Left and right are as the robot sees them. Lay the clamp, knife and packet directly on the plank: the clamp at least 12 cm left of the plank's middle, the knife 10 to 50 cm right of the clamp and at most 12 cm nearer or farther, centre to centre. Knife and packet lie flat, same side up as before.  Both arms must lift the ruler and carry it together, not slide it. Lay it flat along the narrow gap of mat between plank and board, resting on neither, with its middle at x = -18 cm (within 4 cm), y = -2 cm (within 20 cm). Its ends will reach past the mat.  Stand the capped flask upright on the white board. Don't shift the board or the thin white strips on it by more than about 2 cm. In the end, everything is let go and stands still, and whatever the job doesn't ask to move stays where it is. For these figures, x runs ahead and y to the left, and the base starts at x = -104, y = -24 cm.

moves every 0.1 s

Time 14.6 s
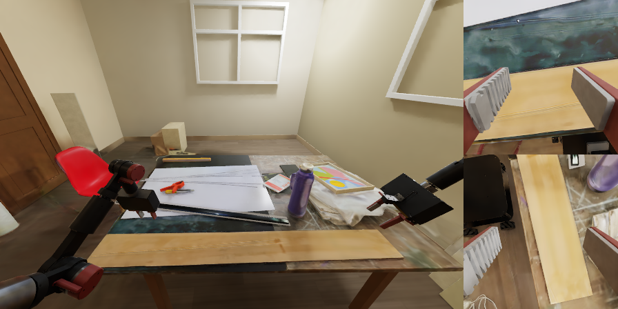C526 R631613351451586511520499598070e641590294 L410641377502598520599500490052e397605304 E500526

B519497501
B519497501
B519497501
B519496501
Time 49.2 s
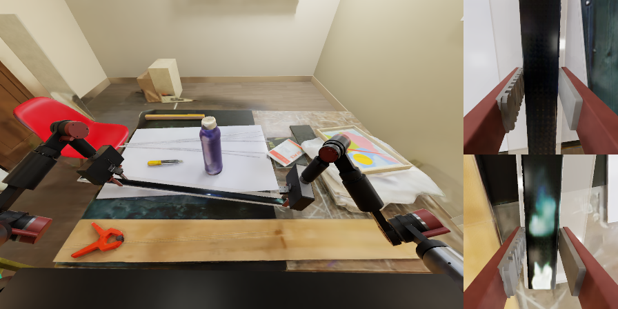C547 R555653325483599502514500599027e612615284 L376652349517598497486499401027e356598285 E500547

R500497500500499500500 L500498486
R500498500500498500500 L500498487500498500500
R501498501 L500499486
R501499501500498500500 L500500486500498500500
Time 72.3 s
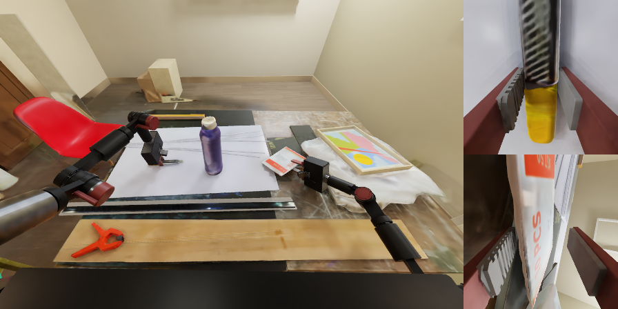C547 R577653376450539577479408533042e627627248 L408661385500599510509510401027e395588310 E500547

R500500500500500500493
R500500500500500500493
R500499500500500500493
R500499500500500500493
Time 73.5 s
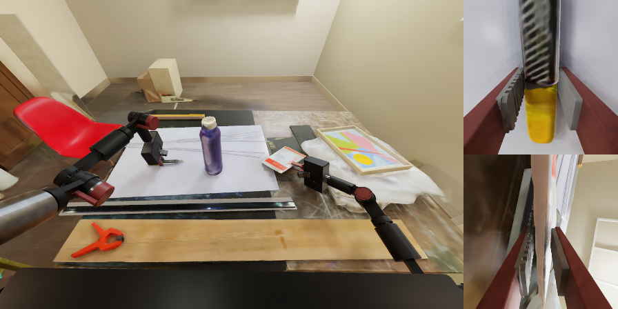C547 R577653376450539577479408533013e627627248 L408661385500599510509510401027e395588310 E500547

R500500500500500500494
R500500500500500500495
R500500500500500500495
R500499500500500500495
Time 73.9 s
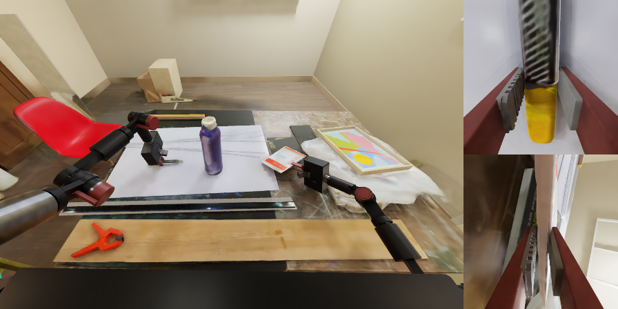C547 R577653376450539577479408533010e627627248 L408661385500599510509510401027e395588310 E500547

R500500500500500500495
R500500500500500500506
hold
R499494501 L500495500
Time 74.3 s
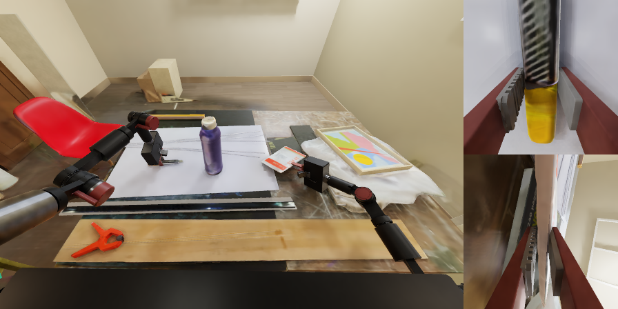C547 R577653376450539577479408533010e627627248 L408661385500600510509510401027e395588310 E500547

R499489502 L500491500
R499488503 L500490500
R499488503 L500489500
R499488502 L500489500
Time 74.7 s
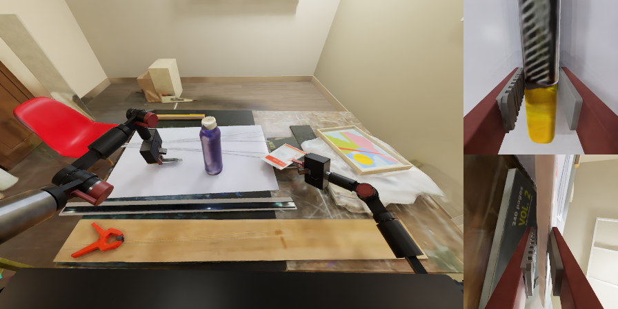C547 R577648377450539577479408533010e628626249 L408657385499600510509510401027e394587310 E500547

R499488502 L500489501
R500487501 L500489501
R500487500 L500489500
R500488500 L500490500
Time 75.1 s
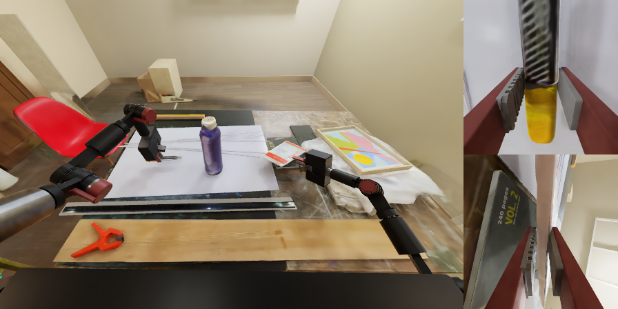C547 R576643378450539577479408533010e629625251 L408653385499600510509510401027e394586311 E500547

R501488500 L500490500
R501491500 L500493500
R500494500 L500498500
R500496500
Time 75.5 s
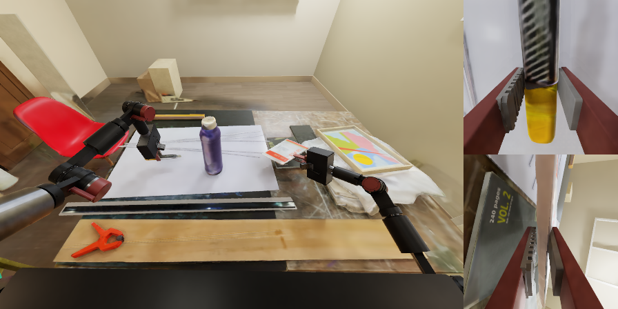C547 R576639377450539577479408533010e630624251 L408651385499600510509510401027e393585311 E500547

R501496500
R501496500
R501496500
R500497500
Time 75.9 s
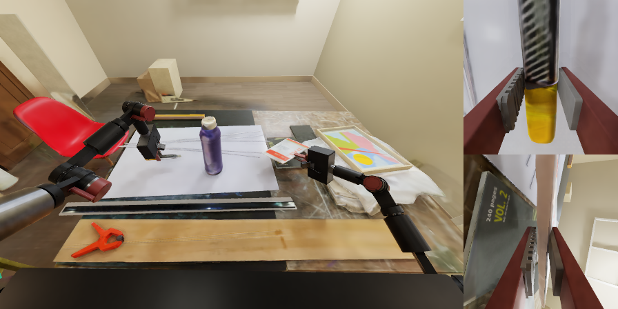C547 R576638377450539577479408533010e631624252 L408651385499600510509510401027e393585311 E500547

hold
hold
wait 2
R500499494500501500500 L503500495
R500499489 L505500490
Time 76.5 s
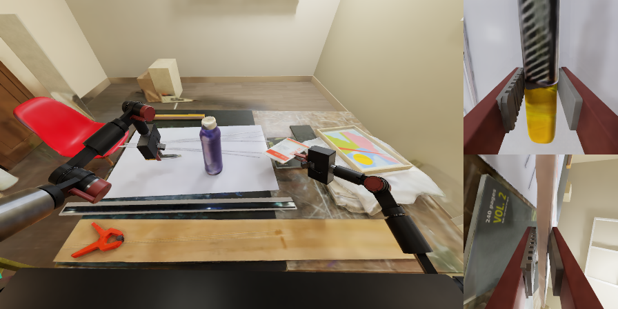C547 R576637376450539577479408533010e631624250 L409650384500599510509510401027e393586310 E500547

R500500487500502499500 L506500488
R500501486 L506501487
R500501486500502499500 L506501487499501500500
R500500487 L505501488
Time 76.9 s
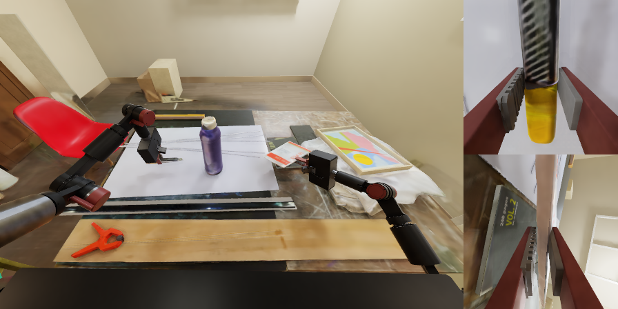C547 R576637370453540579479408534010e632625245 L411650379500600510508510401027e391592307 E500547

R500500488501501499500 L506501489
R500500487501502499500 L506501488
R499500486 L506501487
R500501487500502500500 L505501488
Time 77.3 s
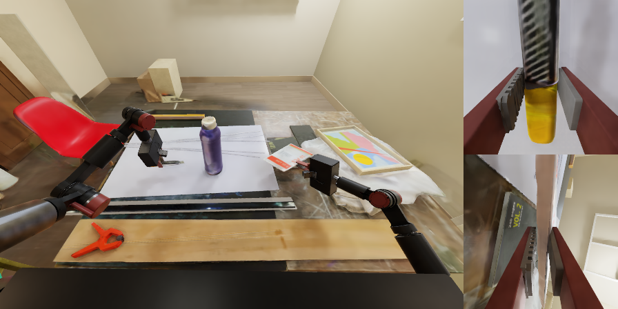C547 R576637364455540580479408534010e633625239 L414650374500600509508509401027e390596305 E500547

R500501488 L505501489499501500500
R500501487500502499500 L506501488
R500500487 L506501488
R499500487500501500500 L506501488
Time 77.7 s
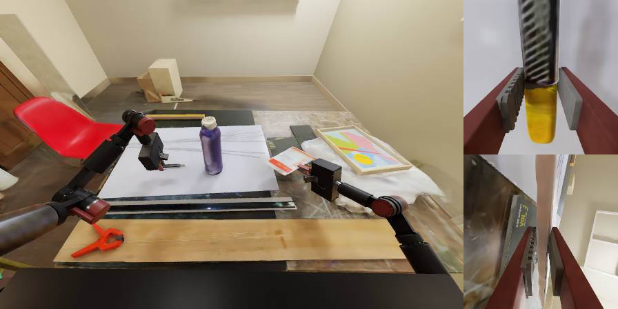C547 R575637359458540581480408534010e633626233 L416650368500600509508509401027e390599303 E500547

R500501487500502500500 L506500488
R500501487 L506500488499501500500
R500500487500502499500 L506501488
R500500487 L506501488
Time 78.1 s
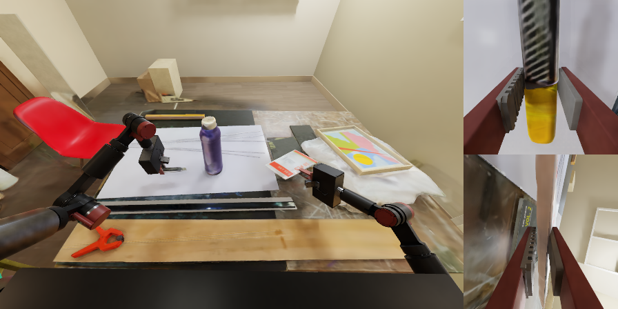C547 R575637353460540583480408535010e632626228 L419650363500600508507508401027e390603300 E500547

R499501487500502499500 L506501488
R499500487 L506501488
R499500487500502500500 L506501488
R500501487500503500500 L506501488499501500500
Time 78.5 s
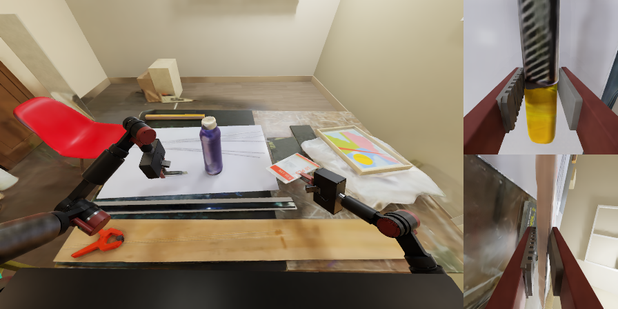C547 R575637348463540584480409536010e630627221 L421651358500600508507508401027e390606298 E500547

R500501487500503500500 L506500488
R500501486500503500500 L506500488
R499500487500503500500 L506501488
R499500487 L506501488
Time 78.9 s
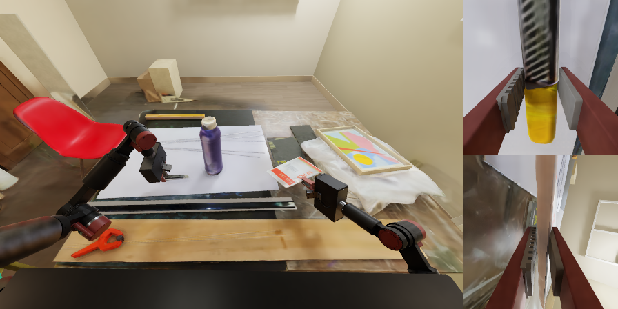C547 R575638342467540585482409536010e626627214 L424651353500600507506507400027e390608296 E500547

R500501487500503500500 L506500489499501500500
R500501487500504500500e488500481 L506500489
R499502486 L507501488
R499501487500502500500 L507501488
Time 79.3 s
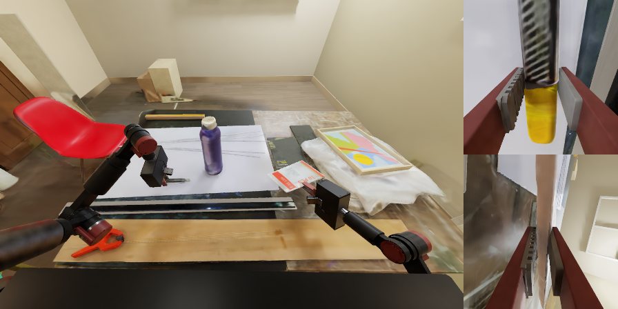C547 R574638336470540587484408537010e623626207 L426651348500600506505506400027e391611294 E500547

R500500487500503500500e486499482 L506500488
R500500487500503500500 L506500488
R499501487500503500500 L506501488499501500500
R499501486500503500500 L506501488
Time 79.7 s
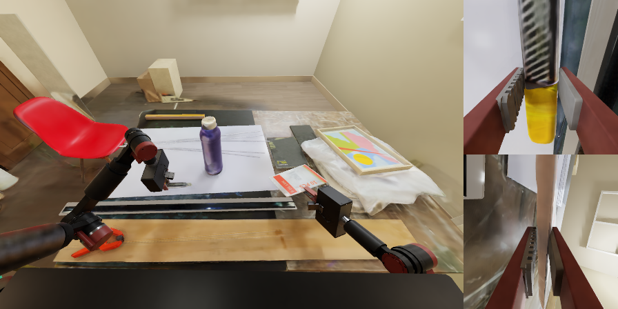C547 R574638331474540588485408537010e617625199 L429651343500600506505506400027e392613292 E500547

R500501486499503500500 L506500488
R500502487499503500500 L506500488
R499501487500503500500 L506501488
R499501486500503500500 L506501488499501500500
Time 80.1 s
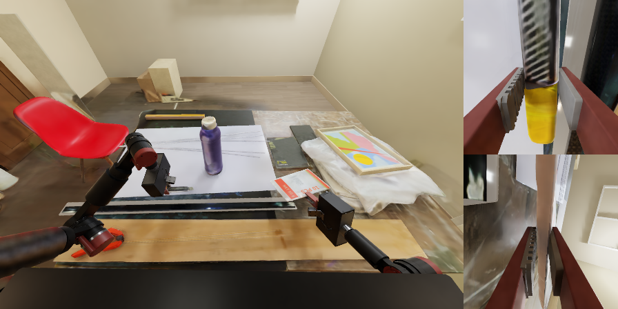C547 R574638325478540589487409538010e612623192 L431651337500600505504505400027e394615290 E500547

R500500487500503500500 L506500488
R500501486500503500500 L507500488
R499501486500503500500 L507501488
R499501487500503500500 L506501489
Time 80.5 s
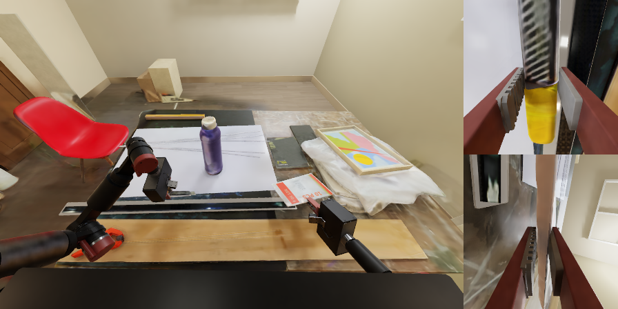C547 R574639319483540590488408538010e607619184 L434652332500600505504505400027e395618288 E500547

R500501487500503500500 L506500489499500500500
R500501487500503500500 L506500487
R499501486499503500500 L506500487
R499500487499503500500 L506501489499501500500
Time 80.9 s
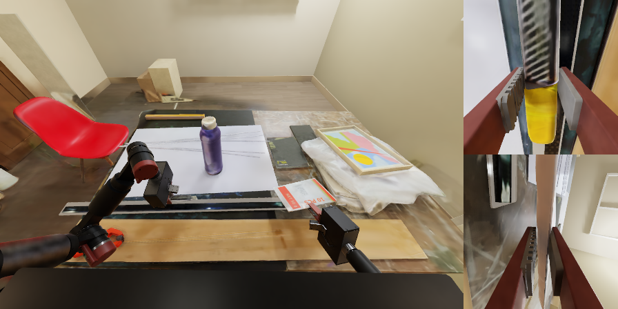C547 R574639314487540591490409539010e601614176 L436652327500600504504504400027e397620286 E500547

R500500487500503500500 L506501489
R500501487500503500500 L507500488
R499501487500503501500 L507500488
R499500486500503501500 L506500488
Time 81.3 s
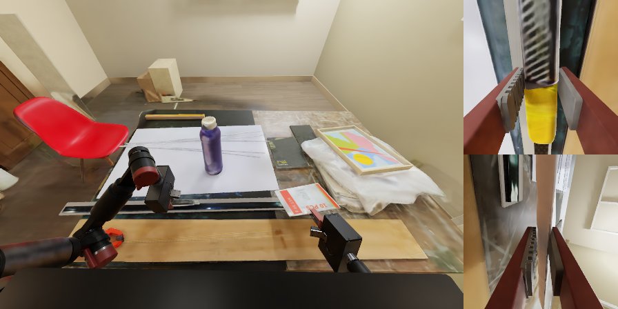C547 R573639308491540591492408539010e595608170 L439652322500600503503503400027e399621284 E500547

R500501485500503500500 L506500488
R500501487500503500500 L506500489499501500500
R499501487499503500500 L506501488
R499501486499503500500 L507501488
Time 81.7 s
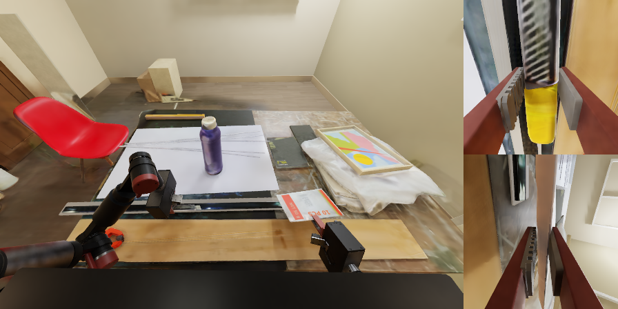C547 R573639303495540591494408540010e590600164 L442652317500600502502502400027e401623282 E500547

R500501486500503500500 L507500488
R500501487500503500500 L506500488
R499501487500503500500 L506500488
R499501487500503500500 L506500488499501500500e500501499
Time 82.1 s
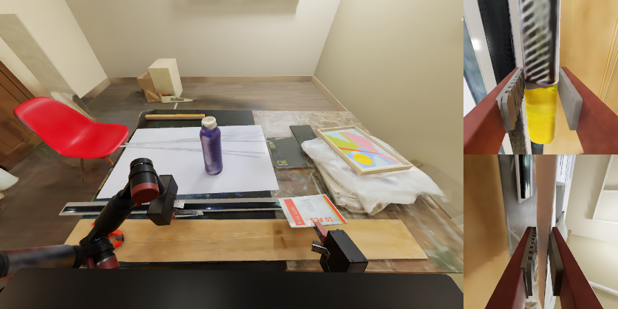C547 R573639297499540592496408540010e584591159 L445652311500600502502502400027e403625280 E500547

R500501486500503500500 L506501488e500501499
R500500487500503500500 L506500489
R499500487499503500500 L506500489
R499501486 L506500488
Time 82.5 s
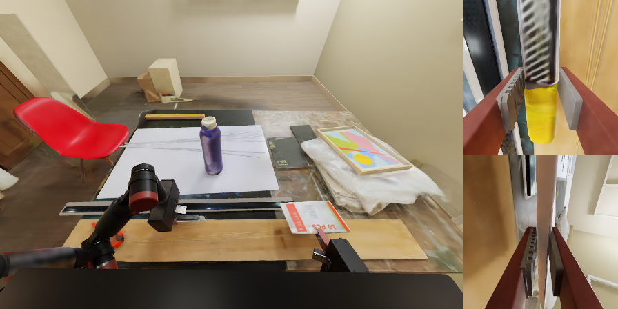C547 R573639291503540592498408540010e579583156 L447652306500600502501502400027e404626278 E500547

R500501486500503500500 L507501488499501500500
R500501487500503499500 L506501489
R499501488500503500500 L506500488
R499502487500503500500 L506500488
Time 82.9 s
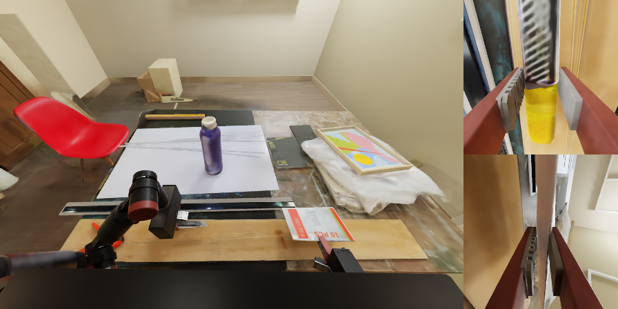C547 R572640286507540591500408540010e575576155 L449653301500600501501501400027e407627276 E500547

R500506489 L506500488
R500509491500502500500 L506500488
R500511495 L507500488499501500500
R500512499 L506501488
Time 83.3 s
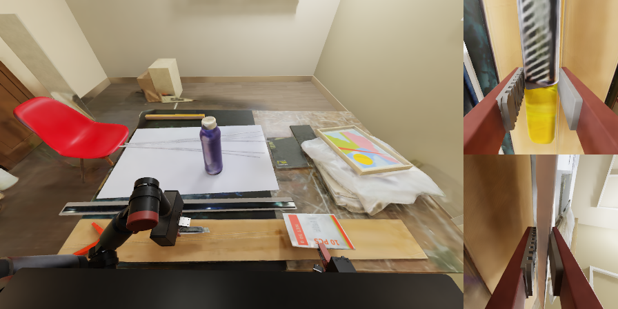C547 R572644282510540591501408540010e573574155 L452653296500600500500500400027e409628274 E500547

R500512499 L506503490
R500512499 L505505490
R500512498500500501500 L503509493
R500510498500500502500 L502512497
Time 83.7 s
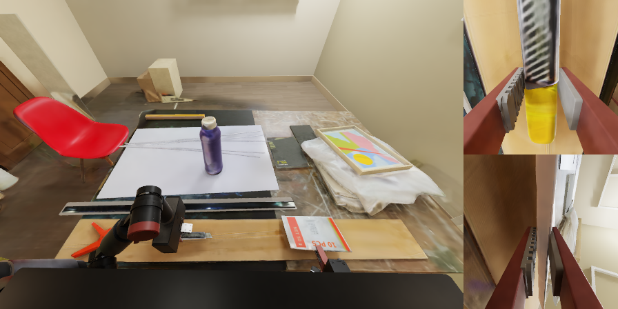C547 R572649282509540591502408540010e574577156 L454655292500600500500500400027e410630271 E500547

R500509497500500502500 L500512499e499505489
R501509496500501503500 L500511500e501505488
R501505499500501502514 L500509500
R500501502500500500513 L500507500
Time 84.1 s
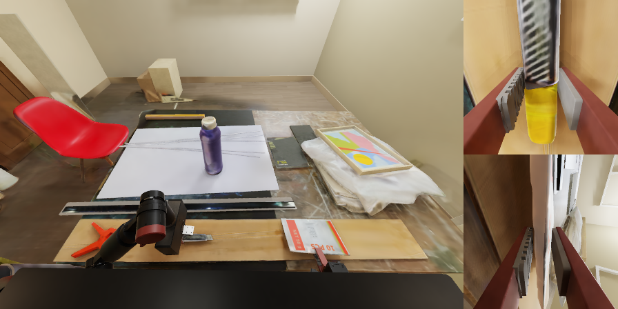C547 R572652281509540591505409540019e575579156 L454660292500600500500500400027e409631267 E500547

R500500502500500500518 L500504500500500500518
R500499502500500500511 L500501500500500500518e507503492
R500500501500500500517 L500500500500500500511e510503491
R500500501500500500512
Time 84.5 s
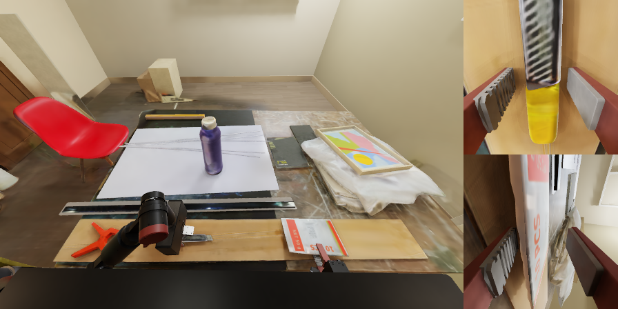C547 R572652282509540591505408539043e575579156 L454661292500600500500500400044e410632265 E500547

R500500502500500500517 L500494500
R500500502500500500512 L500489500
R500500502500500500517 L500489500
R500500502500500500512 L500489500e514499499
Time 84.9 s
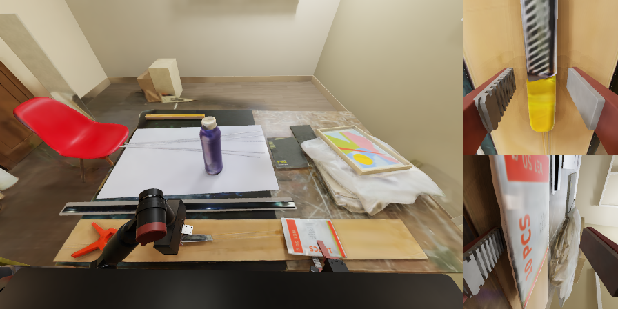C547 R572652283509540591505408539067e575580156 L454657292500600500500500400044e413631266 E500547

R500499495500500500505 L501487500e516498499
R500499488 L501486500
R500500486 L500487500
R500500490 L500490500
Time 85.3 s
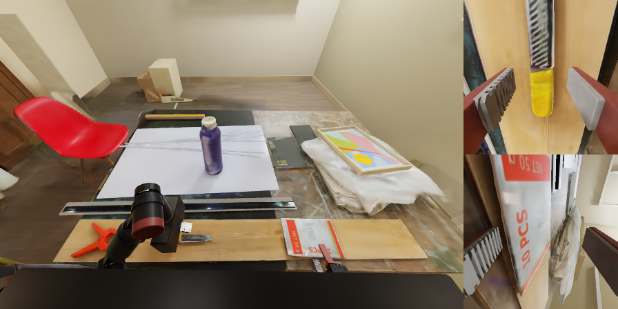C547 R573652279509540591505408540069e575577155 L454652292500600500500500400044e418630267 E500547

R500498491 L500490500
R500495491 L500489500
R500497494 L501494500
R500494496 L501493500
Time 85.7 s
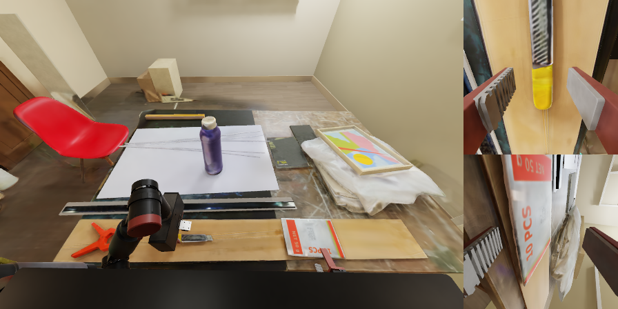C547 R573651276509540591505408540069e576573154 L454648292500600500500500400044e420629268 E500547

R500490497 L500489499
R500491497 L500493499
R500493498
R500494498
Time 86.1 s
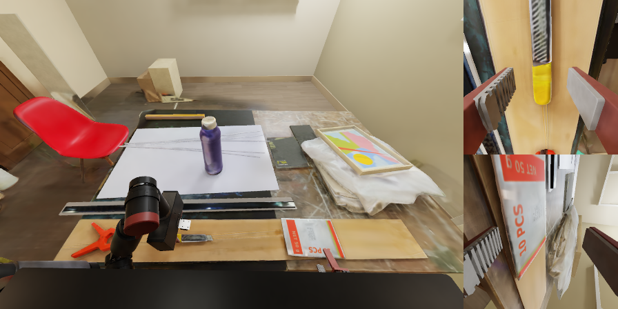C547 R573647275509540591505408540069e576570153 L454646292500600500500500400044e422628269 E500547

R500495498
R500495499
R500495499
R499496498
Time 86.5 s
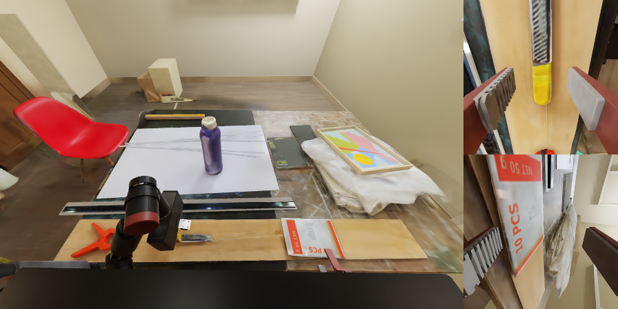C547 R573645274509540591505408540069e576567153 L454646292500600500500500400044e423628269 E500547

R500497499
R500497499
R500496499
R500496499
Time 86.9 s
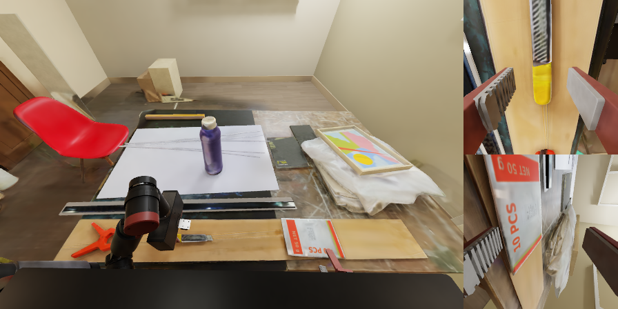C547 R573643274509540591505408540069e576566153 L454646292500600500500500400044e423628269 E500547

R500496499 Le495499504
R500497499 Le494499505
R500497499
R500496498
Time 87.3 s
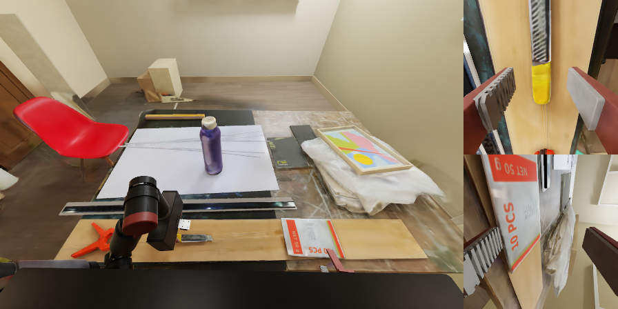C547 R573642273509540591505408540069e576564152 L454646292500600500500500400044e422628270 E500547

R499496498
R499498499
R500499500
hold
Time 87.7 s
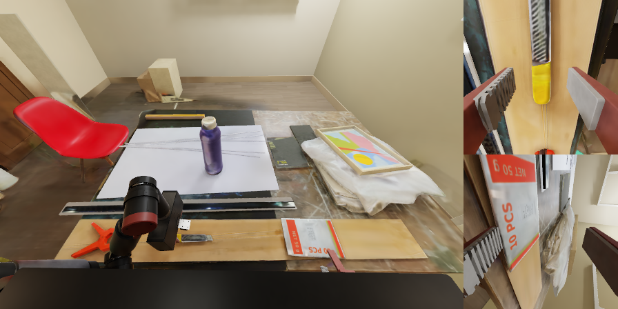C547 R572641273509540591505408540069e576563152 L454646292500600500500500400044e422628270 E500547

hold
hold
hold
hold
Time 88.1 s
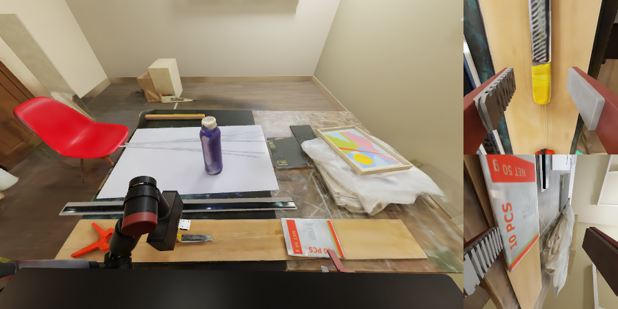C547 R572641273509540591505408540069e576563152 L454646292500600500500500400044e421628270 E500547

hold
hold
hold
hold
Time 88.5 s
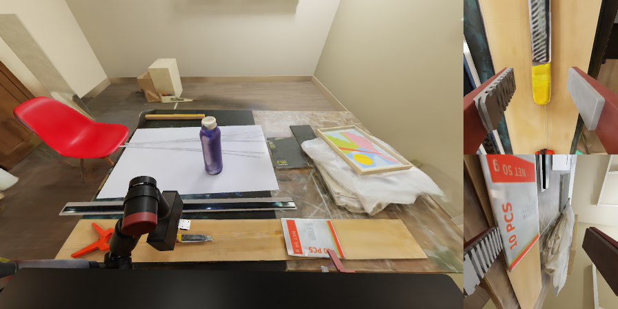C547 R572641273509540591505408540069e576563152 L454646292500600500500500400044e421628270 E500547

hold
hold
hold
hold
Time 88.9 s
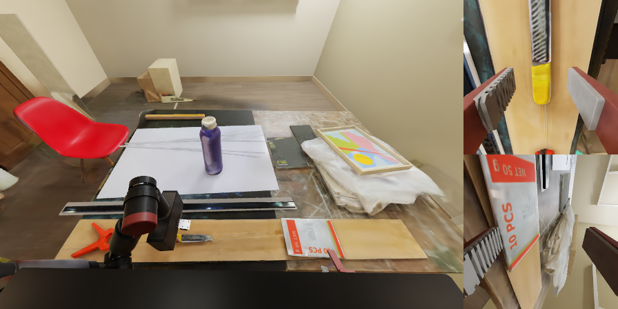C547 R572641273509540591505408540069e576563152 L454646292500600500500500400044e421628270 E500547

done
